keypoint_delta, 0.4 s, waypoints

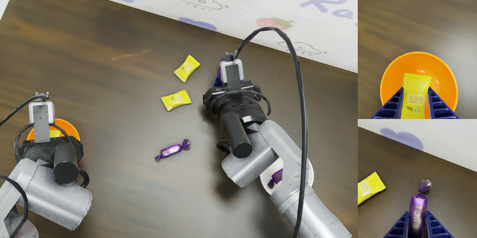R 105 985 334, -15 61 78, 98 -1 20, 23. L -267 921 171, -24 84 49, 97 19 14, 31. Camera 1009, 0 97 23, 100 0 0

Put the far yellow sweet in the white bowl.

R486472483467503489522503503 L500500500469493496530505505
